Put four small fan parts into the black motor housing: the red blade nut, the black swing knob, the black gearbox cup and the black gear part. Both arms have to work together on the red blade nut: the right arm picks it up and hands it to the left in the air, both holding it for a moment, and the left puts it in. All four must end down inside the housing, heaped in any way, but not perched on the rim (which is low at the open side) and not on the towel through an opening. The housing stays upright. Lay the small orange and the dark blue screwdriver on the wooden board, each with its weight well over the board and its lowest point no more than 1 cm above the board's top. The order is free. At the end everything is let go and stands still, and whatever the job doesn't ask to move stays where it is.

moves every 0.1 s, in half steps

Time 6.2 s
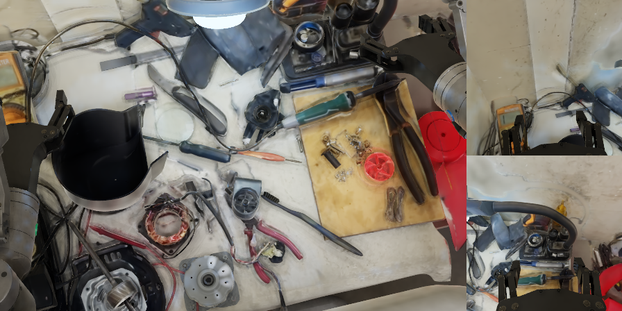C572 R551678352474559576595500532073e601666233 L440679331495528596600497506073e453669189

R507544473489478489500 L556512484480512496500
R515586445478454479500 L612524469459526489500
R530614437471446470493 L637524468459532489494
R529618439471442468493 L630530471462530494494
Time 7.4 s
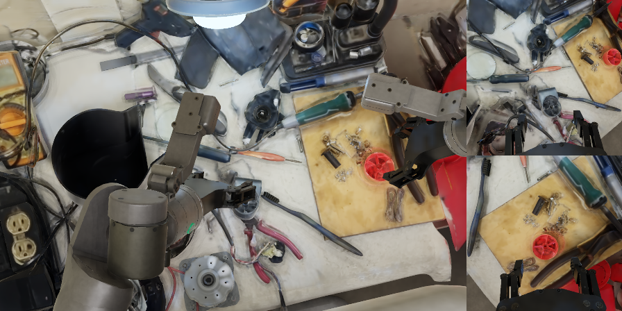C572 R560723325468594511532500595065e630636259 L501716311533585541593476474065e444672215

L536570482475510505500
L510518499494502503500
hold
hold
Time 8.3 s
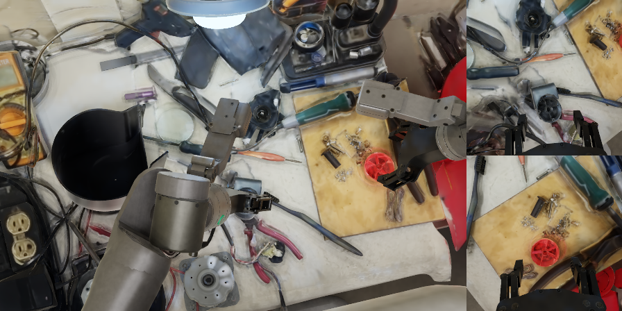C572 R559731325467594511531500595065e628640260 L506730312527591531594481473065e447672225

R494554499 L515556510495502507500e488488547
R494542501 L507542511e473486541
R494532501 L495536509
R496524504 L499528506
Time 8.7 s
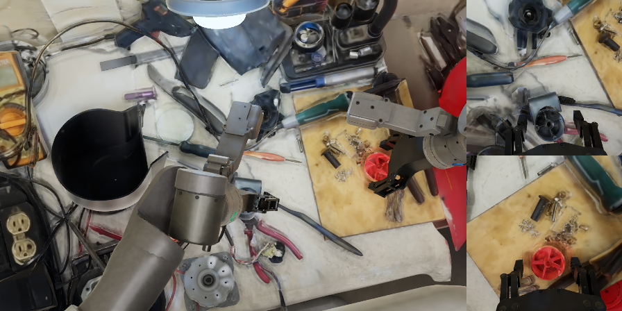C572 R558738325467594510532501595065e624644260 L508737313526592529595482473065e446670231

R498520504 L500524504
R500512504502500498460 L500514502500500502460e482490520
R500506502502500498460 L500504502500500502460e479488522
R500502500500500500460 L492502503502500502460
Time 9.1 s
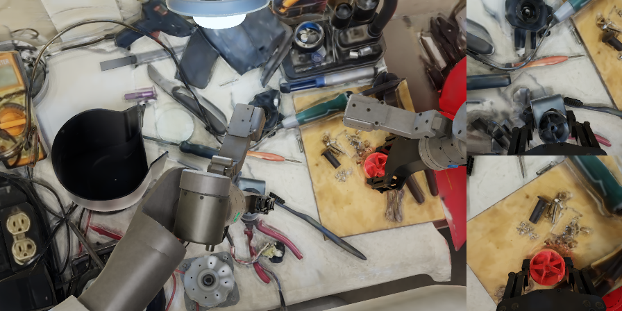C572 R557741325468594511532500595046e623645261 L509740314525592529595483473046e443668234

R500502500500500500460 L494502501500498500460
R484478500499494508460 L489496507500496500460
R468456498500486516460 L482490514500492500460
R448434500505476529490 L484484512498492500490
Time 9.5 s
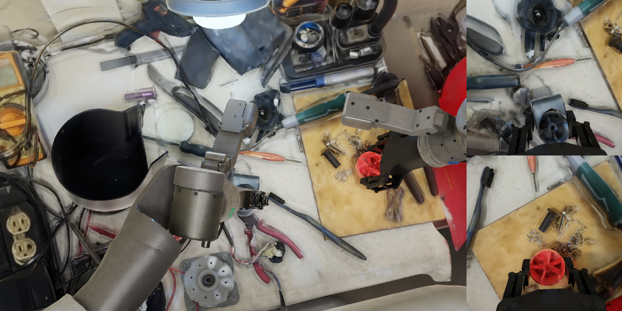C572 R551735324458591508524503597046e624644261 L506739315524593529596483476046e443668234

R432424498505468539490 L489482507498494500490e487492511
R418420492509462545490 L493454509506486499490e484496496
R413420490512460552490 L484428516516480502490
R407422485514458554490 L477396525526470503490
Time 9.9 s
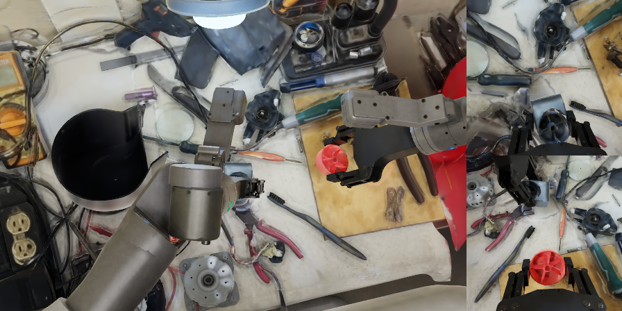C572 R533718321428569496493499600046e622644263 L503728318518590539598486487046e442668232

R407426485516458552490 L462378534534460506490
R405426485518462554490 L439380535534454506490
R401426484517466558490 L422390533532452506490
R442460493508482533490 L394414526526452505490
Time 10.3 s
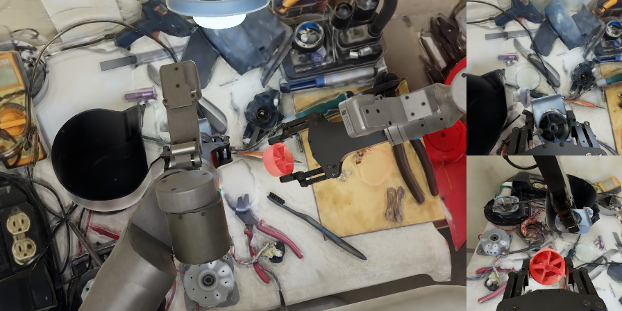C572 R514704317410539480471481594046e613650267 L488705326496579561598492518046e444671226

R485490504501496506490 L381432516518452502490e527514457
R504500504 L360462506510450497490e536514452
L364486496503450488490
Re507490507 L414496496501470494490
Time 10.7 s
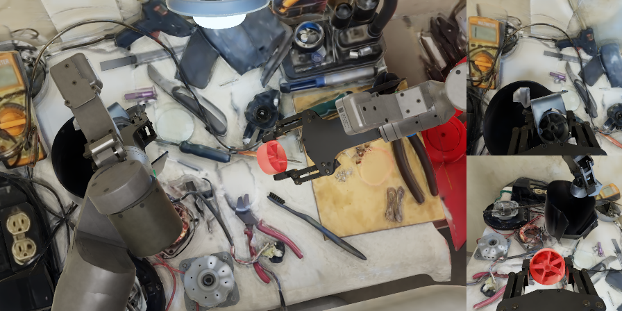C572 R513703317410538479470480593046e612651268 L462698327476575561587488548046e448672219

Re507490507 L474496499500490498490e511502493
Le511502495
hold
hold
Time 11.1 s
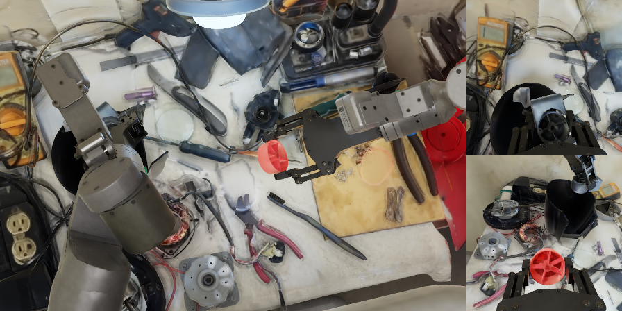C572 R514703317410538479470480593046e612650269 L460698327476576561586488550046e449673218

hold
L498536500493500493490
L496570500484500486490
L492588499480500486490
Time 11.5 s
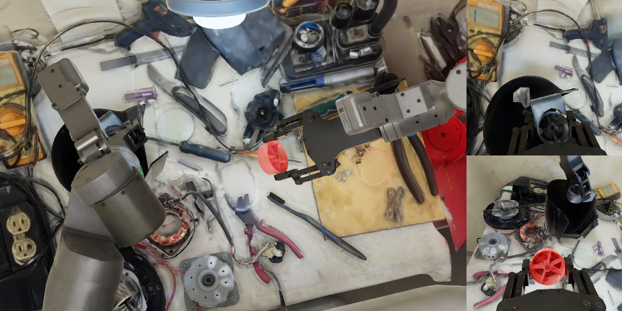C572 R514703317410538479470480593046e612650269 L460707327481581555585486550046e449673219

L494584501479500487490e529504511
L496580500479498487490e531504514
L498576500482498486490
L494566497483500488490
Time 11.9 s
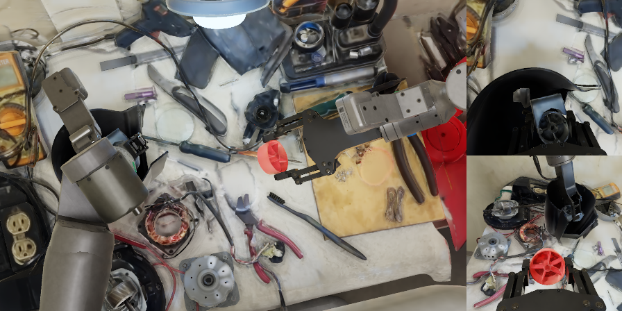C572 R514703317410538479470480593046e612650269 L460723326489590543584485552046e452673222

L493560495485500490490
L495548495489498493490
L497540494491498495490
L500522498495500495514
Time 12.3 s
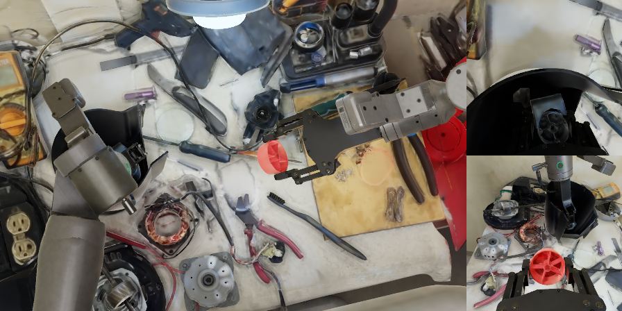C572 R514703317410538479470480593046e612650269 L459732325493593536583485554046e452673224

L500508500498500498511
L500500502500500500509
hold
L501466506509500507500
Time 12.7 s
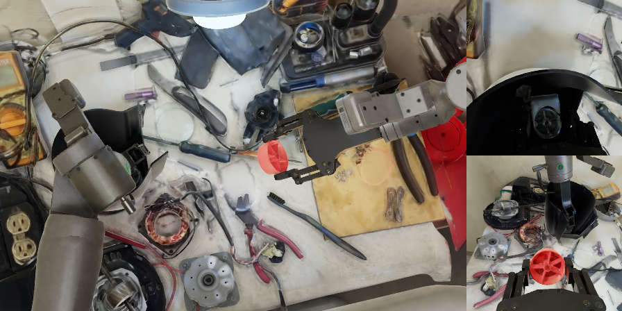C572 R514703317410538479470480593046e612650269 L459732325493593536583485554056e452673224

L503430512517500512500
L511404509524502515500
L509392505526502517500
L542402487524508503495
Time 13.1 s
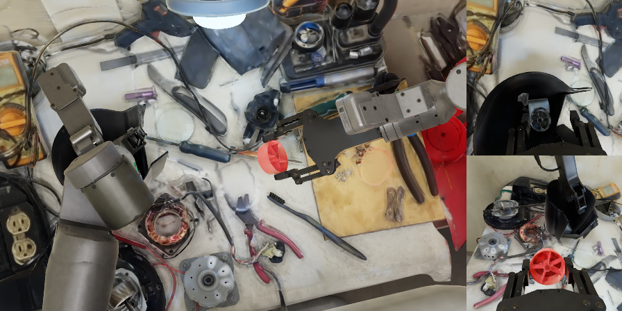C572 R514703317410538479470480593046e612650269 L461713327485585551585485551055e453673219

L571414476524516487495
L601434464518524470493e519504442
L617444461513530459495e516500446
L622452458510532449493
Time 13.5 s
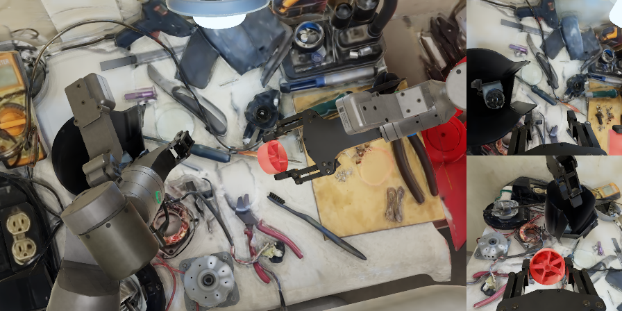C572 R514703317410538479470480593046e612650269 L483698320516577561585457531047e454674209

L618458454506536446494
L614484455501536458500
L617502463500534468500e468496496
L592528491498520482500e472498519
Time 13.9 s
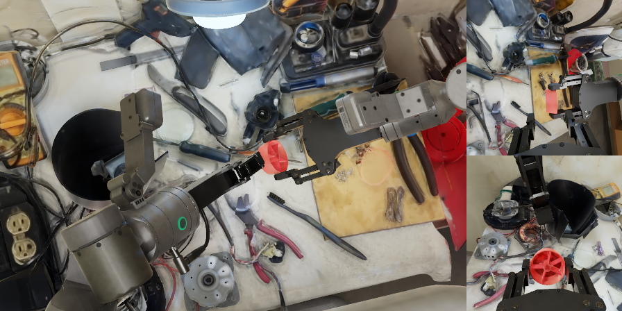C572 R514703317410538479470480593046e612650269 L508695313552566555573433511043e452673205

L554548522498506498500
L537544529
L533534526
L518520514500502500460
